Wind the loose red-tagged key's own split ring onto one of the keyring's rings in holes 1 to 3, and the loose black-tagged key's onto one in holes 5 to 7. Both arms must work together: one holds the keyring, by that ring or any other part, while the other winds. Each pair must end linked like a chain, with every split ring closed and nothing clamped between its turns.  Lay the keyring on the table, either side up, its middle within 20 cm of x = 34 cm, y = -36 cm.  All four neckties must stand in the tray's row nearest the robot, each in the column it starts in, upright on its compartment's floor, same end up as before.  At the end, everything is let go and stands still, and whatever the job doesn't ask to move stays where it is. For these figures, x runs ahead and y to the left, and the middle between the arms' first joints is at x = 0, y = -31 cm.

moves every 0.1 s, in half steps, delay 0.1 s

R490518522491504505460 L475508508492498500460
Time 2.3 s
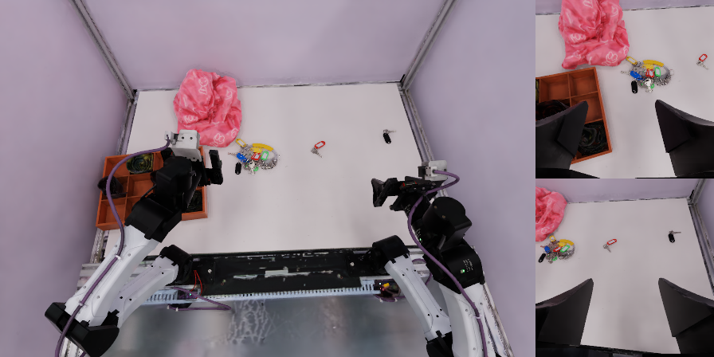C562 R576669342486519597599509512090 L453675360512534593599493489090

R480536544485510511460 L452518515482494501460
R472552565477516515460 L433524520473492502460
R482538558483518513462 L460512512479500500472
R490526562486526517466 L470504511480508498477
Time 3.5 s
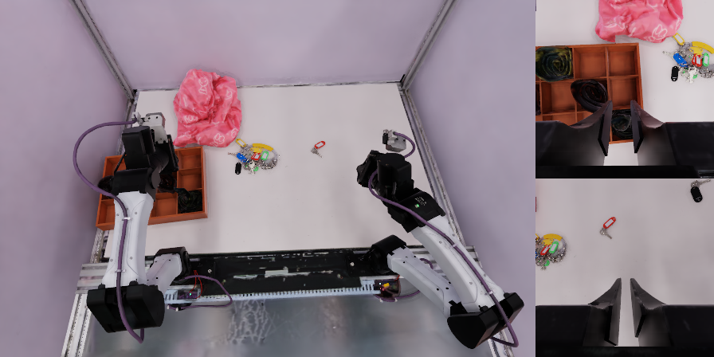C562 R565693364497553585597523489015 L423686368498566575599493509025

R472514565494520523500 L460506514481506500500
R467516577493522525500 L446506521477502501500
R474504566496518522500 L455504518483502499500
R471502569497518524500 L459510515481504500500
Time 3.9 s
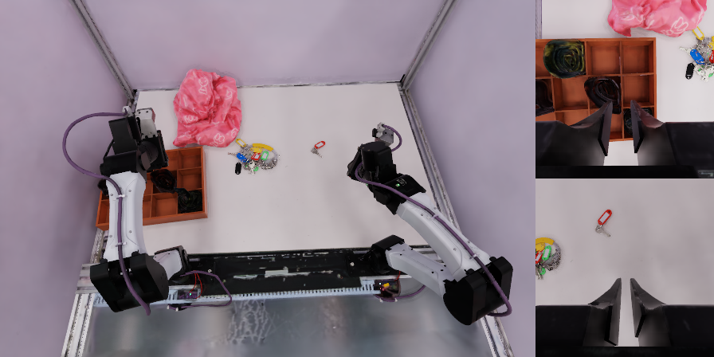C562 R561703371501563577594525478015 L415689371496574567599494513025

R470496572499518525500 L456508513480504498500
R462496587498522528500 L442508522477500499500
R468496573498518521500 L455506518481500500500
R469504570496518522500 L458512513479500500500
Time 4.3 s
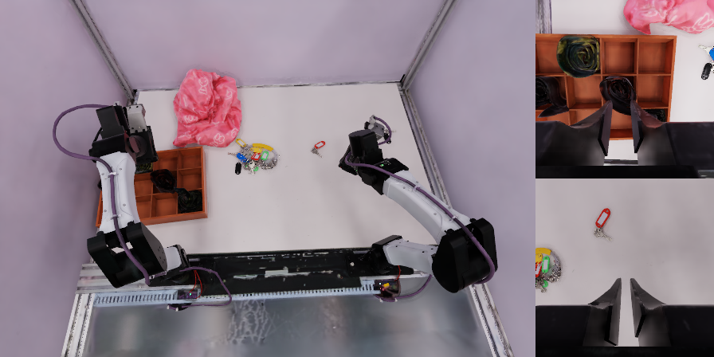C562 R557709380502570571590529468015 L406692374495581558599495516025

R468502573496518522500 L453510510477500501500
R464510586493520525500 L436510517475498501500
R471506569496516520500 L445510511479498500500
R470512568494518521500 L447516506475496501500
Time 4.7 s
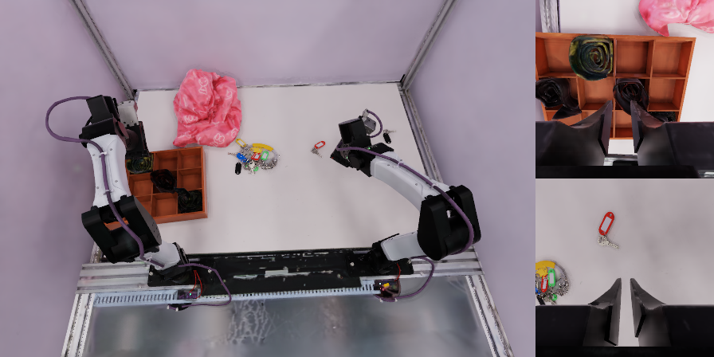C562 R553715388502576564585532459015 L398695377494587549598496518025

R469510570492518521500 L447514504473496502500
R464514582490520522500 L436512511473496502500
R475516562489518518500 L445514506475496501500
R481518546488516514500 L469512493482498501500
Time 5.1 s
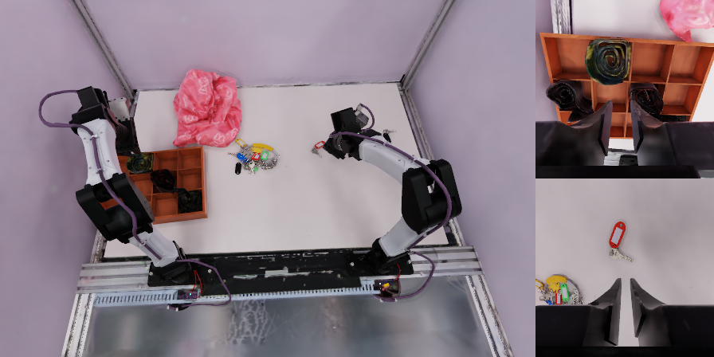C562 R548720398501580560579536451015 L389698380493592539598498521025

R484510536489514512500 L491502486490500501500
R484506538491512511500 L501492489
R487510533490512509500 L502490493
R492508523490510509500 L502490493
